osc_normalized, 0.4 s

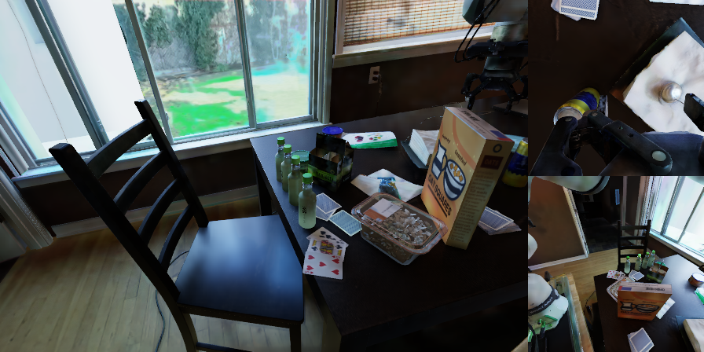R 471 -485 219, -10 13 -99, 98 17 -8, 83. Camera 95 396 514, 78 -33 -53, -44 -89 -8

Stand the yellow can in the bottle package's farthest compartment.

[-0.233, -0.189, 0.001, -0.093, -0.035, -0.160, -0.91]
